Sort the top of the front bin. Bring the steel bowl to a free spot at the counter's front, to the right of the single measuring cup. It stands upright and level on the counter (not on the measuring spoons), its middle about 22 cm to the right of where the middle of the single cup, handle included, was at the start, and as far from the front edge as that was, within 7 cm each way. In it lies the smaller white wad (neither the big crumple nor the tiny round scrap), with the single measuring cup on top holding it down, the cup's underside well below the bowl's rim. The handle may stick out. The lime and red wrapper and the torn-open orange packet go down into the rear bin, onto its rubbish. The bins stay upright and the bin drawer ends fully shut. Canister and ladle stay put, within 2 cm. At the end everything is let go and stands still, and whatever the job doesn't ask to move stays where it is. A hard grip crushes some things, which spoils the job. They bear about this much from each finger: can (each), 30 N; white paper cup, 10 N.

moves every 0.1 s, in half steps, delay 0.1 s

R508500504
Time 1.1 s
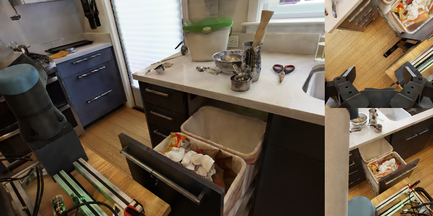C530 R431520455500600500511500401085

R534498515502506498500
R574498529506514498500
R615500542510522496500
R651506553512528496500
R681516557514534494500
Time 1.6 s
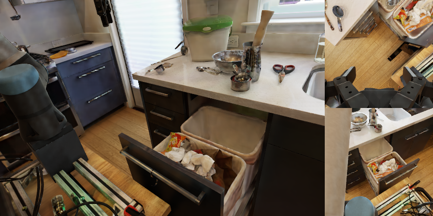C530 R449520462503600505500505400085

R707530557516538494500
R727548552518540494500
R739566544518540494500
R741586532518542494500
R738602520520540496500
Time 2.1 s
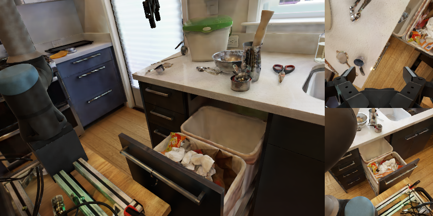C530 R501531474512598517470519407085

R726616508520540496500
R708624495520536496500
R680626487516534496500
R654620483514528498500
R620606480512524498500
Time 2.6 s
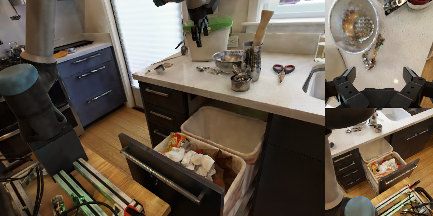C530 R544555474520595526448533421085

R588584481510518498500
R550554487506512500500
R522526492502506502500
R504510496
R500506496
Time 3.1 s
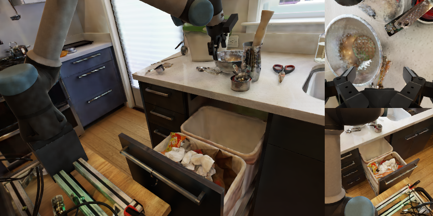C530 R559568472524593528440537429085

R498506498
R498506498
R498506498
R498504498
R498504498
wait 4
R504510502500502500460
R508520502500506500460
R512528504500508500460
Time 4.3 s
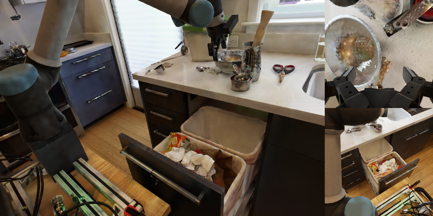C530 R559570471524593528439537430070

R514528506500508498470
R514528510500506498484
R514526512
R512526512
R512526512502502498500
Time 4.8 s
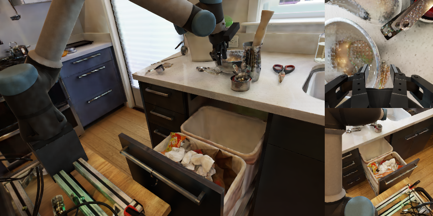C530 R562578472525593527436537433040

R510526512
R510526514
R510526516
R512526516
R510522514
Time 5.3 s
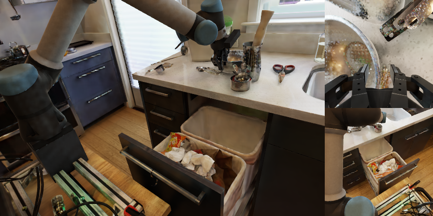C530 R564584474526593527435537434040

R510518512
R506508510500498500460
R506500508500498500460
R502496506500498498460
R502496506500500498475
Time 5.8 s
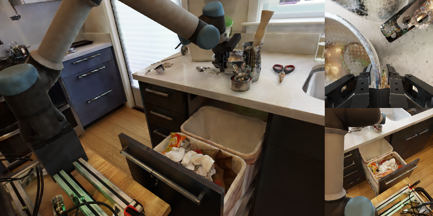C530 R565587475525593527435537433018

R502496504500500498490
R500496504500500500494
R500498502500500500494
R500498502500500500494
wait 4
R502488502
R502480502
R500472502
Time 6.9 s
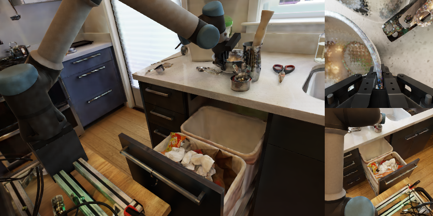C530 R565587475525593527435537433006

R500470500
R500466502
R500466502
R498466504
R498466504
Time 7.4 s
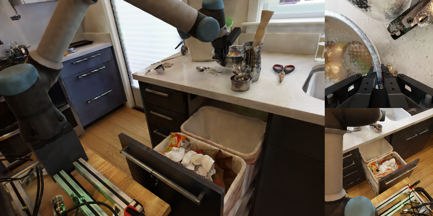C530 R565581476525593527435537433006

R498464504
R500464504
R498466504
R498466506
R498476504
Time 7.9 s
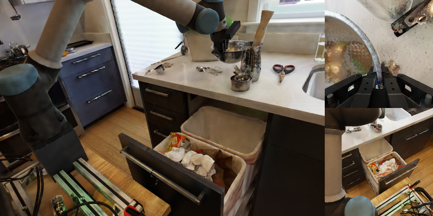C530 R564574477525593527435537433006

R500484502
R502492500
R502492500
R500494500
R500496498
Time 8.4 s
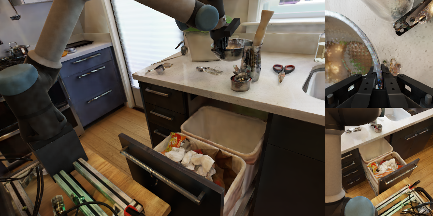C530 R564573477526593527435537433006

hold
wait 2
R490498494500496500494
R458500479498486500494
R415502459498472500494
R375506442498460502494
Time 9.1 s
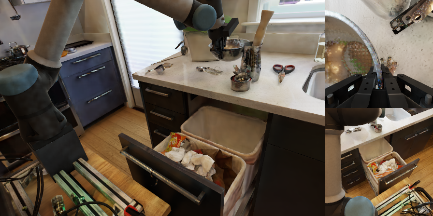C530 R557573474523593528441536428006

R347508435500454502494
R335510439500454500494
R337512449502456498494
R363512462502464498494
R408510474502476498494
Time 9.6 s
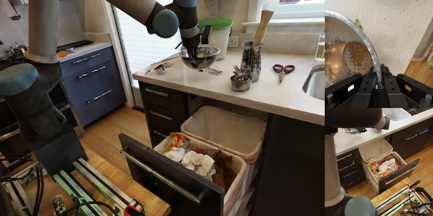C530 R525575463513593534466536413006

R460506487502490500494
R490502496
hold
hold
hold
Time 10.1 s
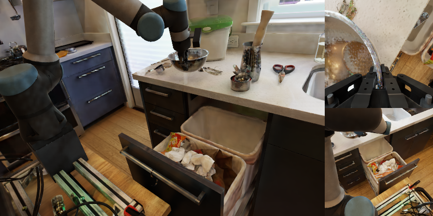C530 R517575461511593536473537411006

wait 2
R500512500
R500520500
R500528500
R498528500
R498530500
R498530500
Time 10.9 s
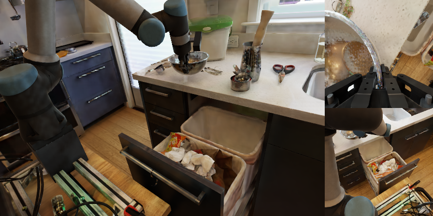C530 R517579461511593536473537411006

R500530500
R498530500
R498528500
R498524500
R500516500500500500530
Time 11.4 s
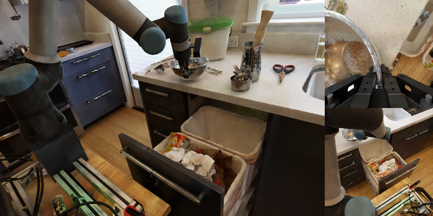C530 R517585461511593536473537411006

R498510500500500500530
R498506500500500500530
R498504500500500500520
R498504500500500500508
R498504500
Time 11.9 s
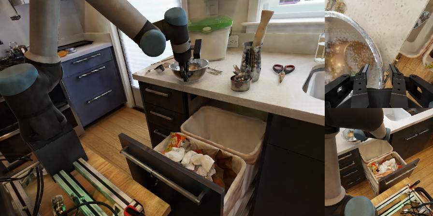C530 R517586461511593536473538411036

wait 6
R498492496
R498482492
R496474490
R498470490
R498468488
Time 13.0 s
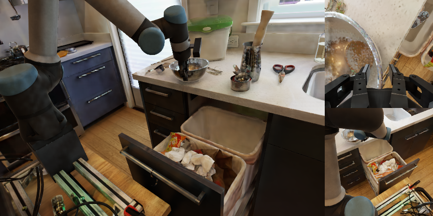C530 R516583459511593536473538411036

R498468488
R498468488498498500500
R496468488498496500500
R496468484496490498540
R498468482496488496540
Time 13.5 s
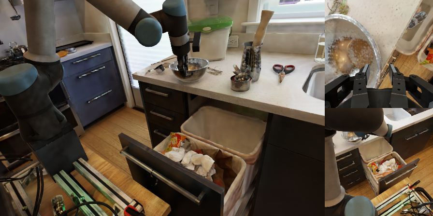C530 R515578457510593535475537410036

R498472480492482494540
R498472478492480494537
R496474476490474494525
R496472476488472494514
R496474476488472492500
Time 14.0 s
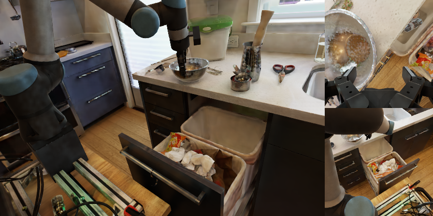C530 R513573452507595530493531405085

R496474476488472492500
R496474476488472492500
R496474476488470492500
R498480484492482494500
R502488494498492498500
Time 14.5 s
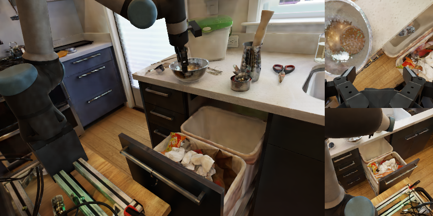C530 R512569447507597524513523404085

R504492500
R502494500
R502494500
R502494500
R502496500
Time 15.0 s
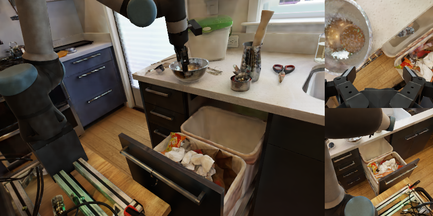C530 R512568446507597523515522404085

hold
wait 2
R502510492498498498500
R505542470494494498500
R507588438490486496500
R502632408486478498500
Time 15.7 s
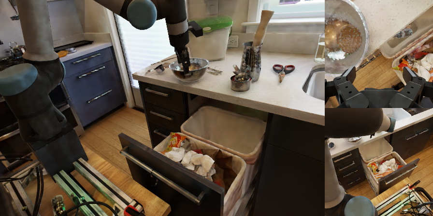C530 R513574442508598521519519404085

R488662386484470498500
R468678373482466500500
R448682367482464500500
R428674371482464502500
R414656383484464504500
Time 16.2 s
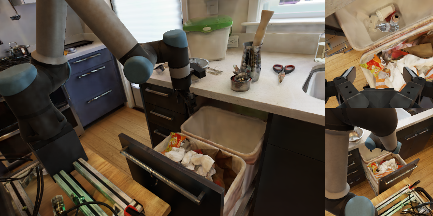C530 R506612414505599509544506410085

R408632400486466506500
R411606421488470508500
R425578441490478506500
R449548465494486506500
R474522486498494502500
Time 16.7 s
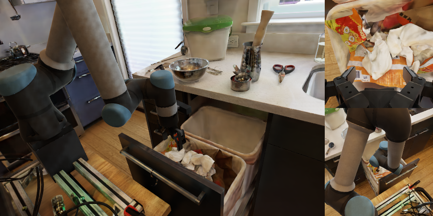C530 R489634396501600500562499421085

R490508498
R494504500
R494504500
R494504502
R494504502
R496502500
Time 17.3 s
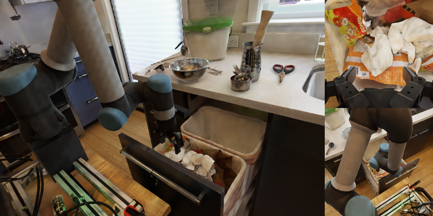C530 R488635396500600500562500422085

hold
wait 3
R504508502500494500500
R508518502500488500500
R510526502500484500500
R510526500500484500500
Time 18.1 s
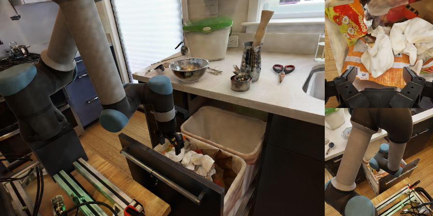C530 R489638396500600500567500425085

R510526500500486500500
R510526500500486500500
R510526502500490500500
R508526502500492500500
R508526502
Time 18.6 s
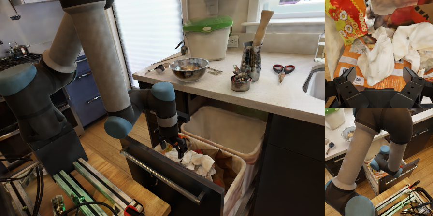C530 R490644396499600500573501432085

R506528500
R506524500
R504520500
R504510500500498498460
R504504500500498498460
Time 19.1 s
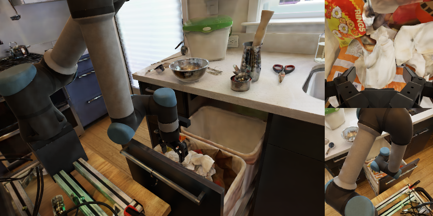C530 R490649396499600500574501432084

R504500500500498498460
R502500500500500500460
R502500500500500500460
R502500500500500500460
R502500500498500500460
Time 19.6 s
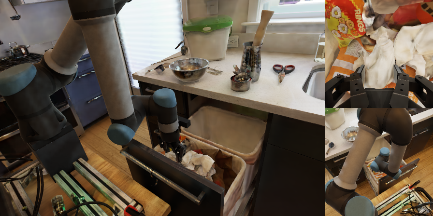C530 R490649396500600500574500433049

R502500500498500500460
hold
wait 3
R500490500
R500482500
R500474500
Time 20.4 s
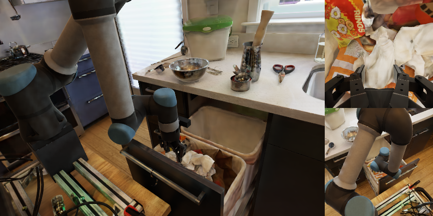C530 R491648396500600500574500433049

R500472500
R498470500
R498468502
R498470502
R498468500
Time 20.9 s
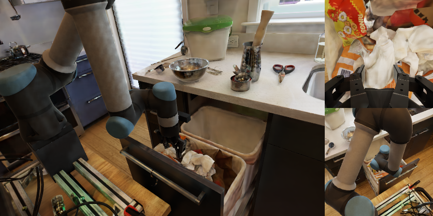C530 R491641396500600500574500433049

R498470500
R498468500
R498480500
R498490500
hold
